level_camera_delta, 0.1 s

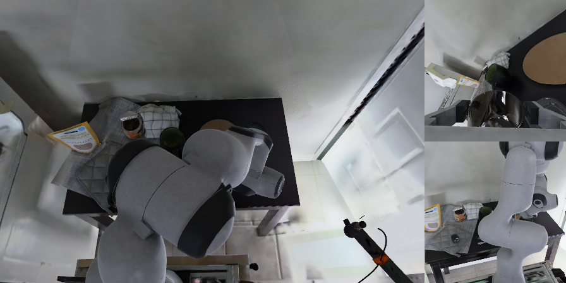R -16 943 408, -73 48 49, 62 77 17, 72. Camera 1105, 0 89 46, 100 0 0

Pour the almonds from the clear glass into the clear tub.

R505489548539489489489
